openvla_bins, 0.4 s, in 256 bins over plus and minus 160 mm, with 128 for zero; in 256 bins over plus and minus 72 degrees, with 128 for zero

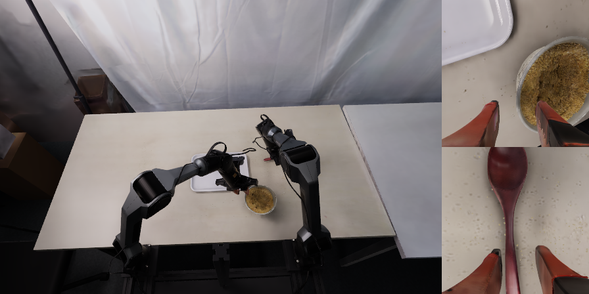R 261 41 1087, 40 52 76, 6 81 -58, 30. L 84 173 943, 39 60 70, 90 -6 -44, 29. Camera 966, -2 -57 -82

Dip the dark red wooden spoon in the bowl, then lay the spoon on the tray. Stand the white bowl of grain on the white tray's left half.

128 142 142 128 128 128 76 133 143 145 128 128 128 74
